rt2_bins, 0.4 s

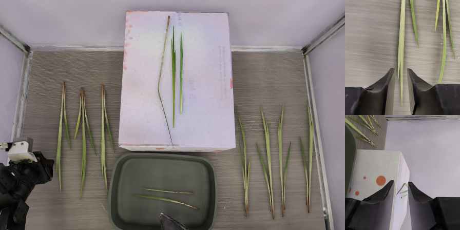R 165 9 271, 50 85 -15, 14 9 99, 21. L 307 392 96, 68 6 -73, 11 -99 2, 17. Camera 298 -5 851, 21 -2 -98, -1 -100 2

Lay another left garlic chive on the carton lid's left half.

0 128 128 128 128 128 128 191 128 128 127 128 129 129 206
